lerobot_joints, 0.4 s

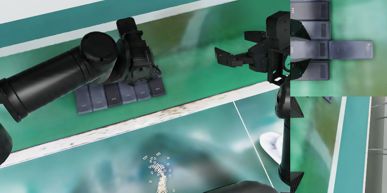R joints 5 -13 -21 -138 12 74 49, 479 -345 122, 77 21 -60, 25 -97 -2, 108. L joints -83 12 -99 -77 158 21 73, 469 -61 35, 10 0 -100, -3 -100 0, 39. Camera 150 12 743, 34 -10 -93, -28 -96 0
{"right_j1.pos": 4.5, "right_j2.pos": -13.2, "right_j3.pos": -21.2, "right_j4.pos": -137.9, "right_j5.pos": 12.1, "right_j6.pos": 74.2, "right_j7.pos": 48.7, "right_grip.pos": 100, "left_j1.pos": -82.7, "left_j2.pos": 12.4, "left_j3.pos": -99.2, "left_j4.pos": -77.0, "left_j5.pos": 157.8, "left_j6.pos": 21.1, "left_j7.pos": 72.5, "left_grip.pos": 36}

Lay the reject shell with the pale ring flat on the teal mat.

{"right_j1.pos": 4.5, "right_j2.pos": -13.2, "right_j3.pos": -21.2, "right_j4.pos": -137.9, "right_j5.pos": 12.1, "right_j6.pos": 74.2, "right_j7.pos": 48.7, "right_grip.pos": 100, "left_j1.pos": -82.9, "left_j2.pos": 11.2, "left_j3.pos": -100.8, "left_j4.pos": -75.0, "left_j5.pos": 148.9, "left_j6.pos": 17.9, "left_j7.pos": 67.8, "left_grip.pos": 55}
